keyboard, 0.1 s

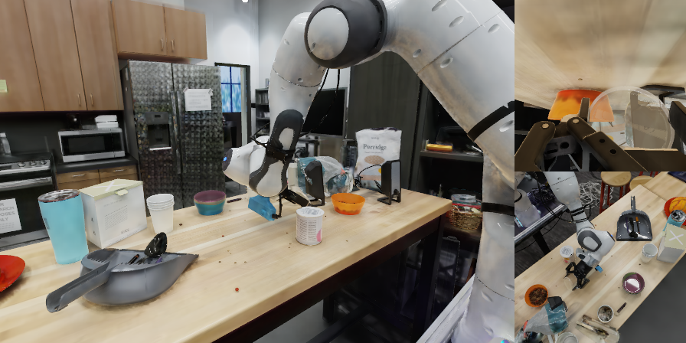R 153 341 888, 72 57 40, -49 1 87, 78. Camera 385, -1 24 97, 100 2 0

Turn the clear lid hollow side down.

> f3 x18
